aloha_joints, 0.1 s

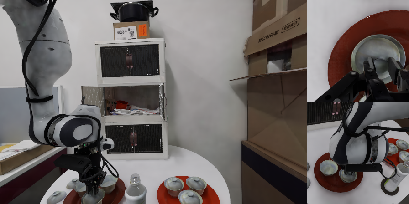R joints 7 15 -1 -155 3 170 2, 394 42 82, 0 0 -100, -2 100 0, 26. Camera 25 -382 459, 92 37 -6, 37 -93 -4
[0.123, 0.269, -0.023, -2.704, 0.058, 2.959, 0.027, 0.30]

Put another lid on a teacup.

[0.113, 0.282, -0.015, -2.694, 0.062, 2.961, 0.018, 0.00]
